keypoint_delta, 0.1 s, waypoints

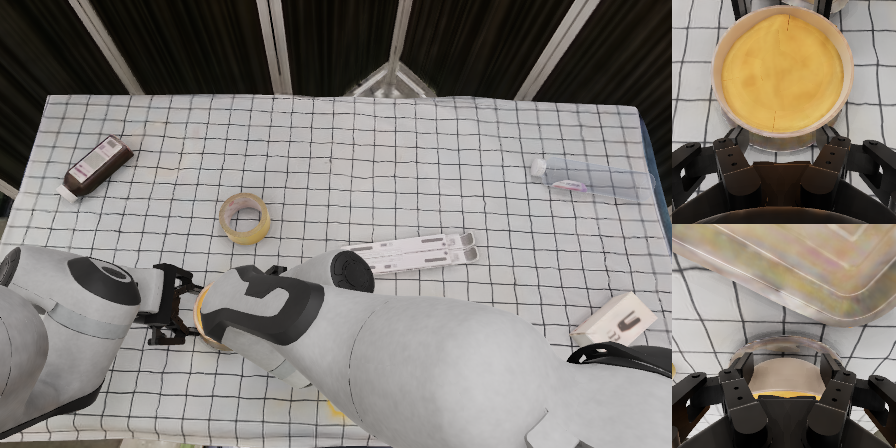R -132 820 136, -49 87 1, -1 0 -100, 61. L -248 821 138, 47 88 0, 0 1 -100, 61. Camera 858, 1 93 36, 100 -1 0

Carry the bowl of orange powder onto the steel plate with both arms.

R492504502496499504497498495 L508505503505495494505497503
